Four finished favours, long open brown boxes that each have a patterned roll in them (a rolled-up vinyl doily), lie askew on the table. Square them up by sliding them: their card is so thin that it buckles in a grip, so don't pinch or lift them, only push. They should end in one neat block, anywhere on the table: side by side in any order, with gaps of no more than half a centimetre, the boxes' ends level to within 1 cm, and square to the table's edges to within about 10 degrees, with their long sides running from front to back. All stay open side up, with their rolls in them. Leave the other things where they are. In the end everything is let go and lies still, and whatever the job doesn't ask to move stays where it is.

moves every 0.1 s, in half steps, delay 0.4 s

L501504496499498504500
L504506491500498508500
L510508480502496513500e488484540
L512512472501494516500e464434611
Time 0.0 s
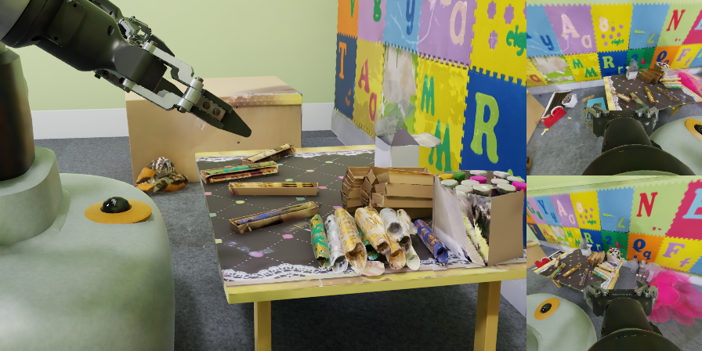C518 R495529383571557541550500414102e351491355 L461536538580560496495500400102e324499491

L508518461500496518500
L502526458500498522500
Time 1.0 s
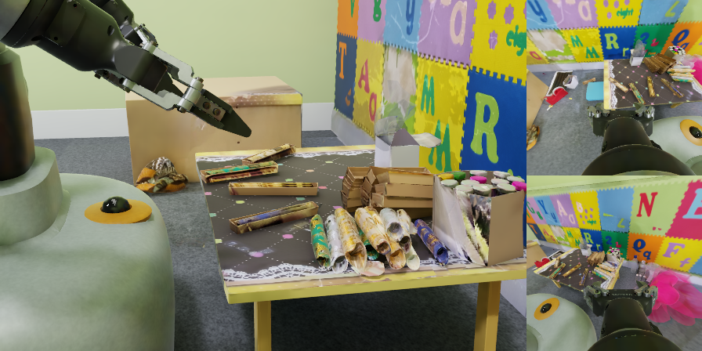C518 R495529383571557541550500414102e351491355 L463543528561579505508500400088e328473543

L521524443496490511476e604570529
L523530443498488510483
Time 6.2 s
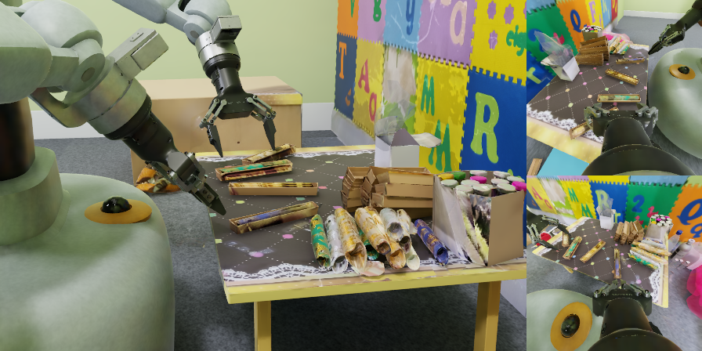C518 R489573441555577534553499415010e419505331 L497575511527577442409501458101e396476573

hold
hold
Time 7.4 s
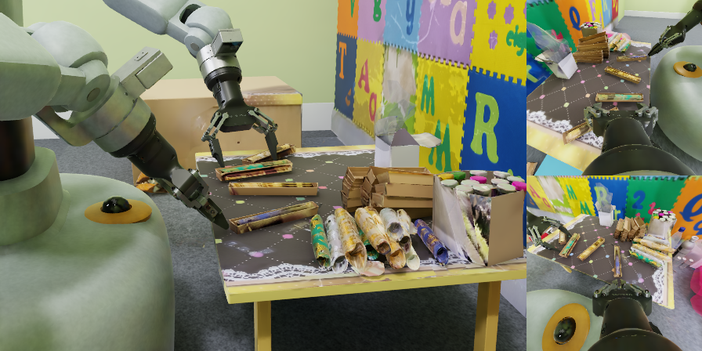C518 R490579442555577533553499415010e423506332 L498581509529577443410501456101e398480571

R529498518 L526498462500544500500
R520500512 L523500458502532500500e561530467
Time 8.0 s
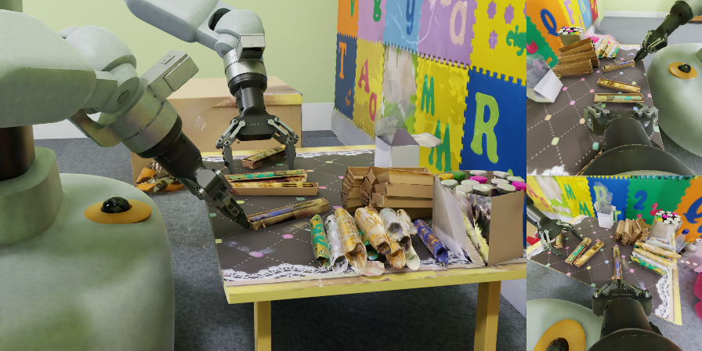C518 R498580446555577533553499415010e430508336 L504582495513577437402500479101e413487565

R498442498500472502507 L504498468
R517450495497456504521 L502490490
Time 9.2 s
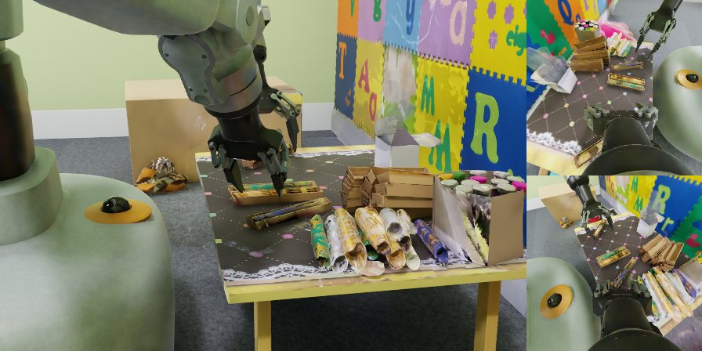C518 R503569448515583554596501472057e459481327 L505572503521586454409500458101e407482569

R541510508489442496519 L485502575516476511500
R545512509489444494514 L485508566514476513500
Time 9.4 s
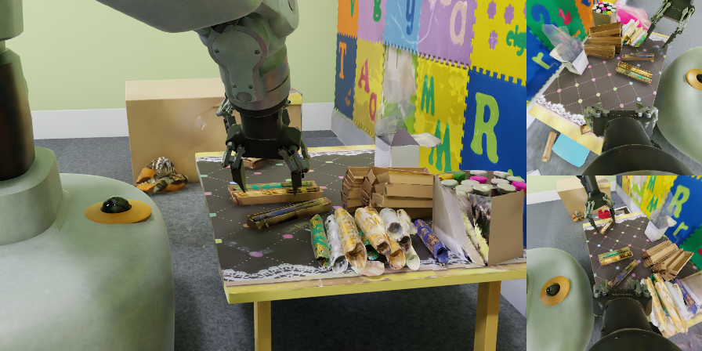C518 R505569449505584554599501489071e465477330 L503571514524591465418500443101e402480571

R541516510491444494505 L489510569514478511500
R530524504493464497500 L492518551509486508500
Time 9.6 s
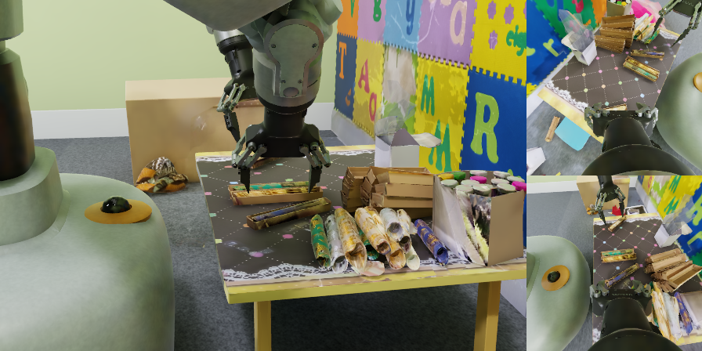C518 R508569450494585552599501510085e473474335 L502571520524593471425499434101e403473573

R520528502494484497500 L495524526503494505500
R507522497498494500500 L497518507
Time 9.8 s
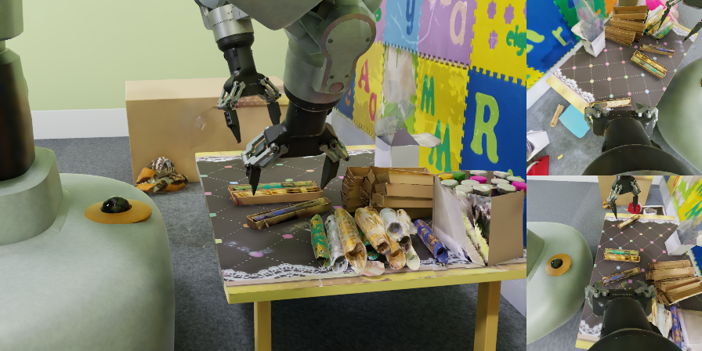C518 R511570451484587547595500531099e480472342 L501571526523595477432499427101e407462576

R500510500e497512506 L496508501e508492500
R498504498 Le508490500
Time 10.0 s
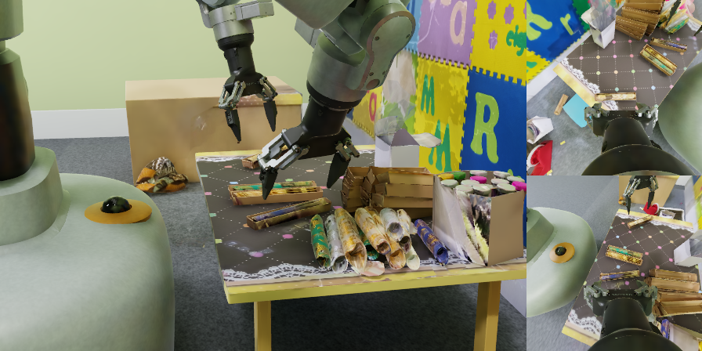C518 R514571452478588542588499548101e485471349 L500573533521596483437500422101e411456577

hold
hold
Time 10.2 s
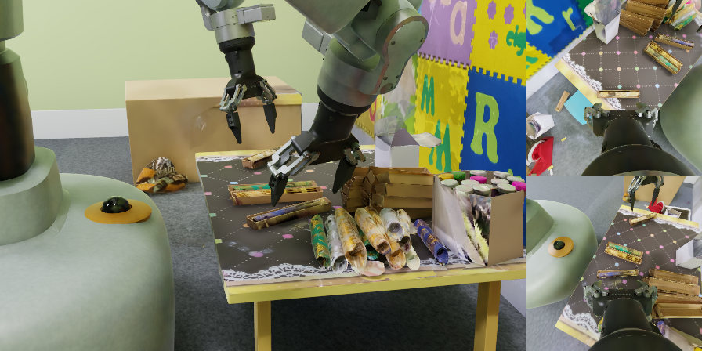C518 R516574452477589539586499552101e487471353 L500574535520597484438500421101e412455576

hold
hold
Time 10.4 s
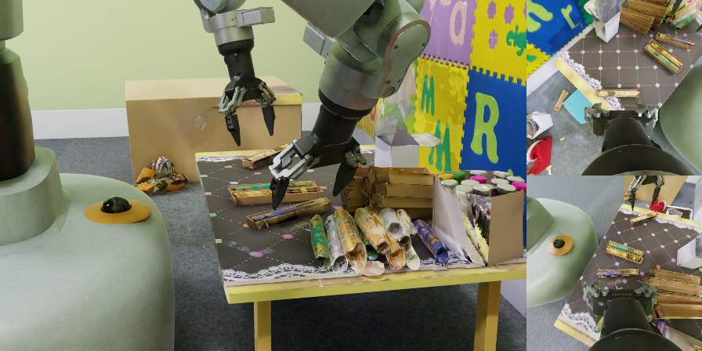C518 R516575452476589539585499552101e487472353 L500575535520597484438499421101e412454576

hold
R500510500489498494500
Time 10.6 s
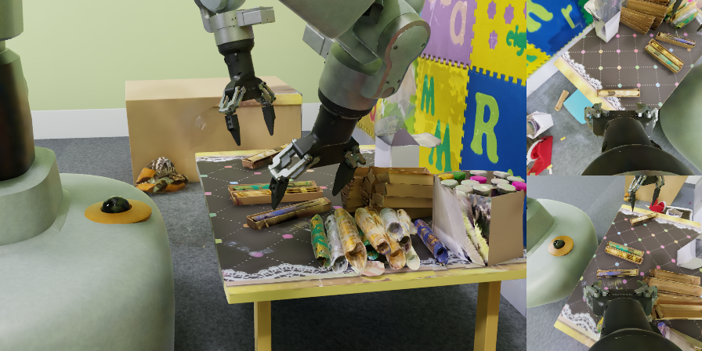C518 R516574452476589539585499552101e487472353 L500575535520597484438499421101e413454576

R500518500480496488500
R492526511476492485500
R492534511477492483500
R482526521485500491500
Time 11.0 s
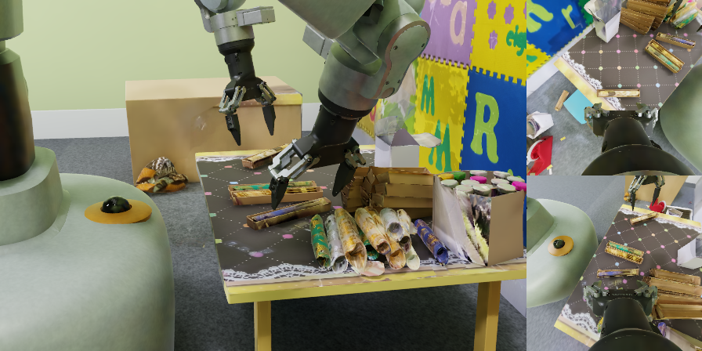C518 R516575451477590538585500552101e487472353 L500575535520597484438499421101e413454576

R474512528496508497500
R473504532502522500500
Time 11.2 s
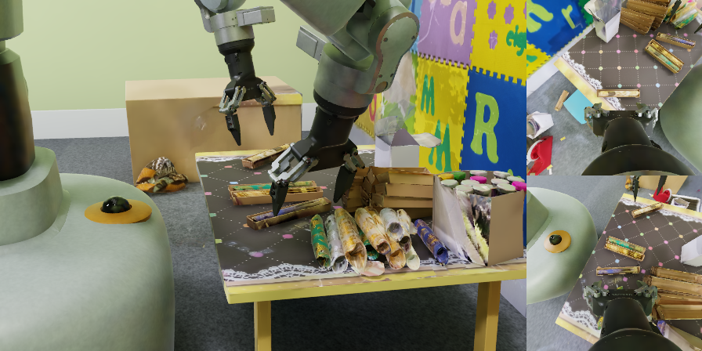C518 R517578451481594530585500553101e488472356 L500575535520597484438499421101e413454576

R471500535502534502500
R472498537502538502500
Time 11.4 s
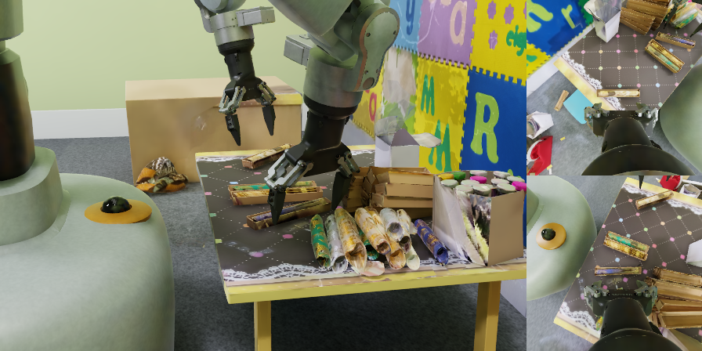C518 R516581452486596522584500554101e490472360 L500575535520597484438499421101e413454576

R474498538502538500500
R479498535502530500500
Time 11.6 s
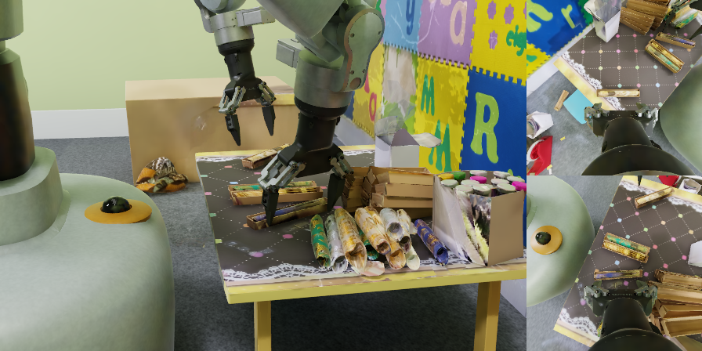C518 R514582454488597522587499549101e490473361 L500575535520597484438499421101e413454576

R490500522496520497500
R502498513497508495500
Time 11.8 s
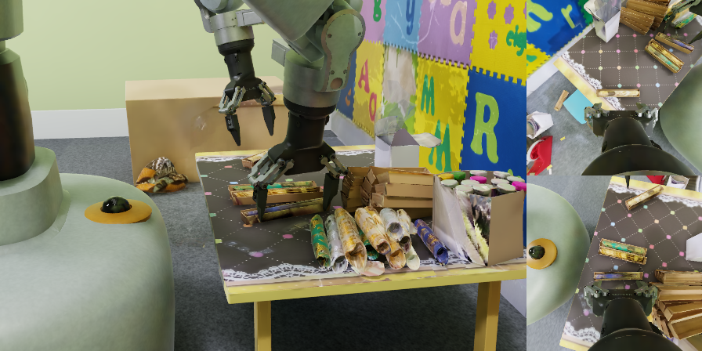C518 R512582457491597523593500537101e489475361 L500575535520597484438499421101e413454576

R498500508
R500492502e513466517
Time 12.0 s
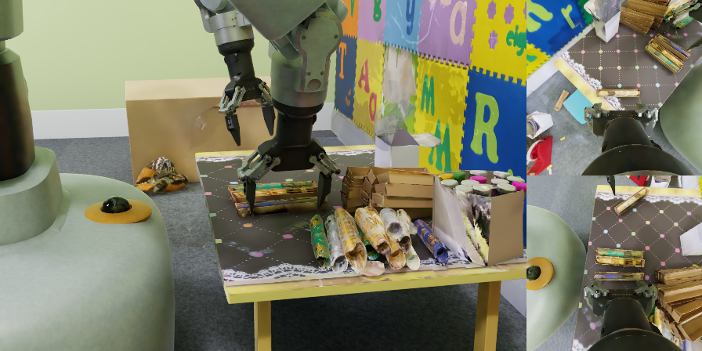C518 R509582462493596527597501522101e490474362 L500575535520597484438499421101e413454576

R500482498e515454515
R510450478502498498500
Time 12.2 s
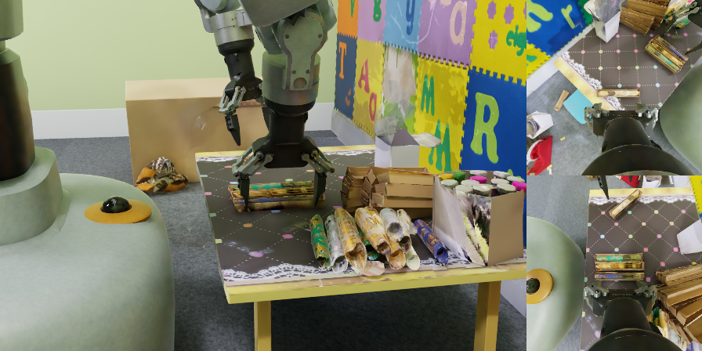C518 R509582465496596526599500516101e494467366 L500575535520597484438499421101e413454576

R506424469508498502500
R512418449524500505500
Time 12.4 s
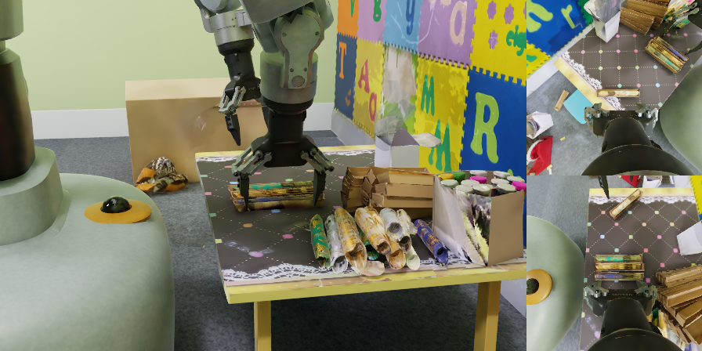C518 R508582465496596526599500516101e495464368 L500575535520597484438499421101e413454576

R511422441540500506500e449448374
R513450443532504504500e454464401
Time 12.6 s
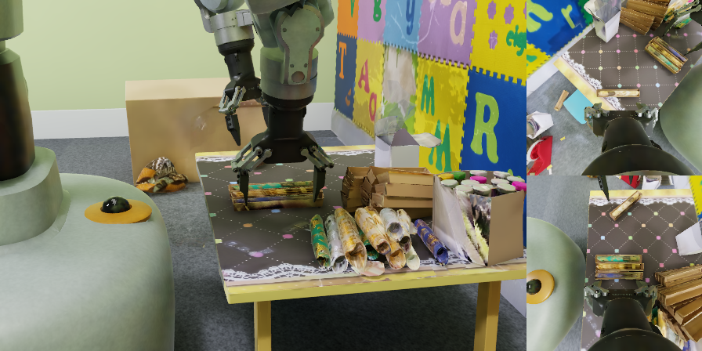C518 R509579465496596526599500516101e496460368 L500575535520597484438499421101e413454576

R504472460518502503500
R496486487508500502500
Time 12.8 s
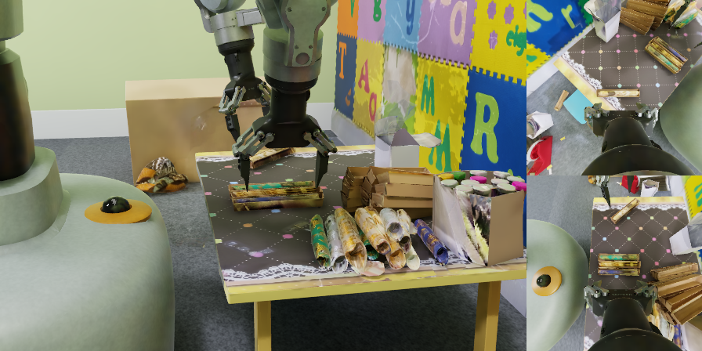C518 R509571461494595531598500517101e495455361 L500575535520597484438499421101e413454576

R502496492
R498498500
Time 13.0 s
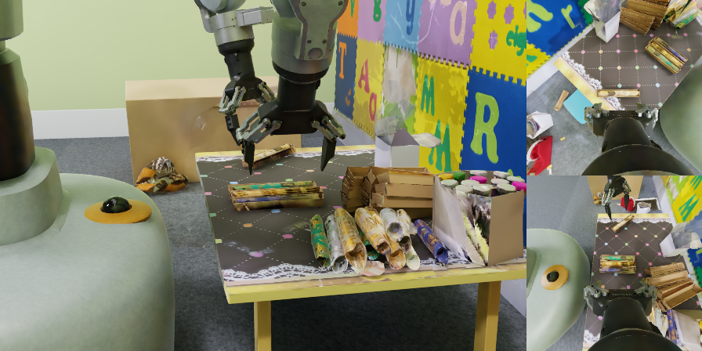C518 R511564456493589544599500517101e490451350 L500575535520597484438499421101e413454576

hold
hold
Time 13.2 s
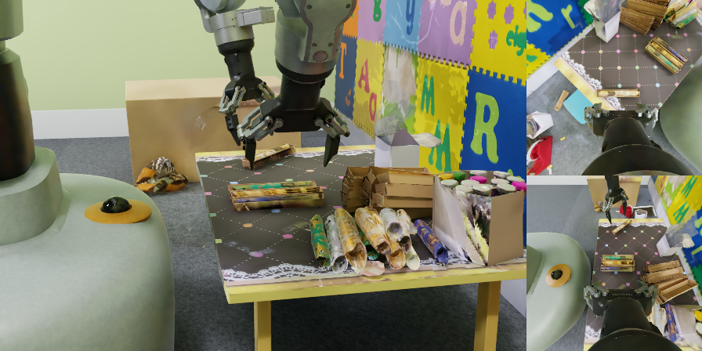C518 R511562453492587549599500516101e488449345 L500575535520597484438499421101e413454576

hold
hold
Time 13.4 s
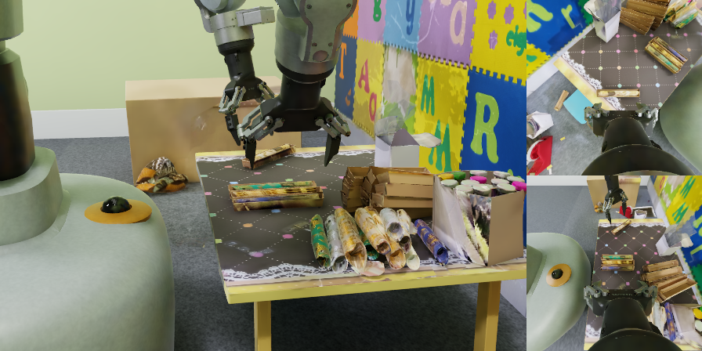C518 R511562453492587549599500516101e487449344 L500575535520597484438499421101e413454576

hold
L504514501502502498500
L506528499
L507538497500502502500
L509540498e537504489
L518526493502514500500e545492486
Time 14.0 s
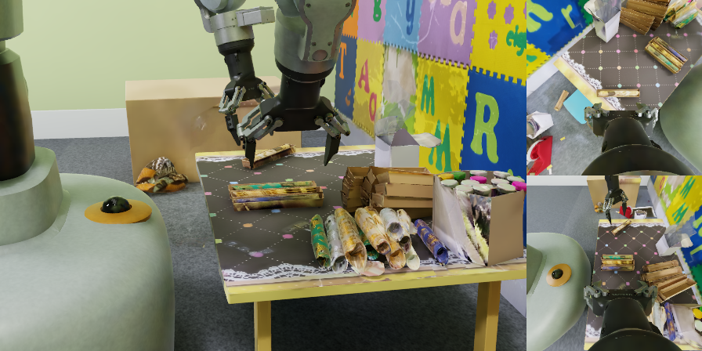C518 R511562453492587549599500516101e487449344 L500575535520597484438500421101e413454576

L522510492502526500500
L529498489500538500500
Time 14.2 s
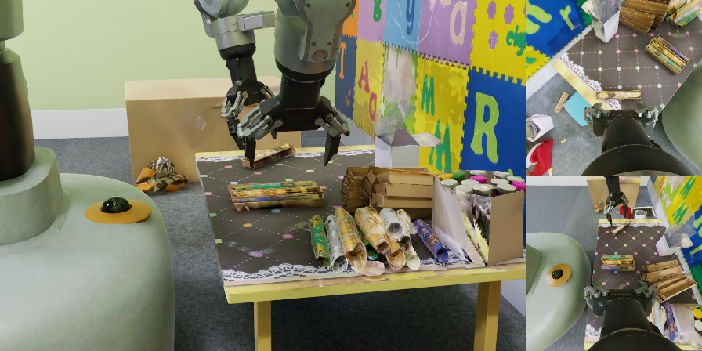C518 R511562453492587549599500516101e487449344 L501578534521597484437500422101e415455576

L528500491502544500500
L526500491502546500500
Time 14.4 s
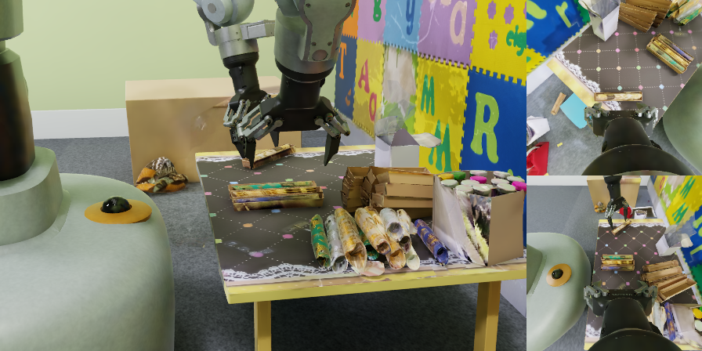C518 R511562453492587549599500516101e487449344 L502582533520597483436499424101e419455574

L525500487502548498500
L523502486502546498500
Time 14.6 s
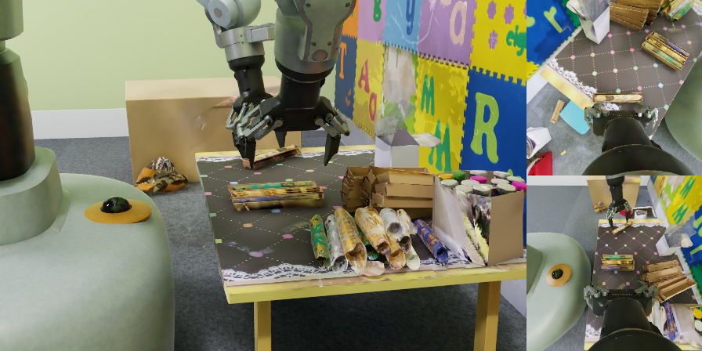C518 R511562453492587549599500516101e487449344 L504582530517596480427499432101e424454573

L520502481502546500500
L518500481502548500500
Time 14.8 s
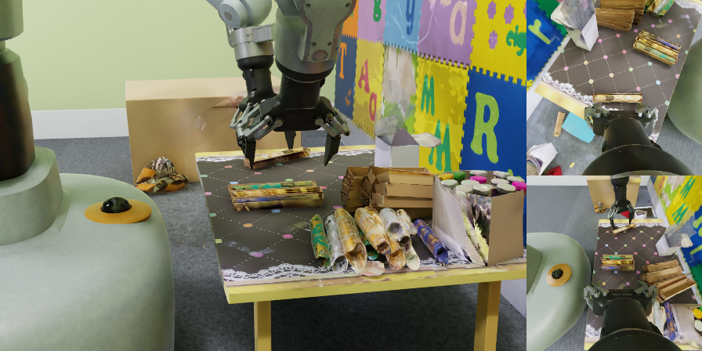C518 R511562453492587549599500516101e487449344 L507582528514596478416499445101e429453571

L516500481502548500500
L512502480502546500500
